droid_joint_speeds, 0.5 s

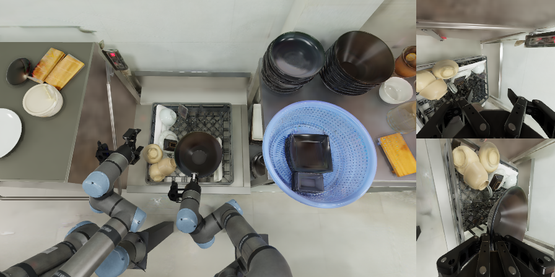R joints 124 -80 147 -190 -114 -59, 354 -16 226, 65 -4 -76, 76 -5 65, 6. L joints 61 -103 144 -178 -79 -107, 494 225 373, 73 -19 -66, 66 -4 75, 88. Camera 229 -89 1268, 29 1 -96, 2 -100 -1

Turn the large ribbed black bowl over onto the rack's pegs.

[0.00, 0.29, 0.02, -0.30, 0.01, 0.00, 1.00, 0.00, 0.00, 0.00, 0.00, 0.00, 0.00, 0.00]
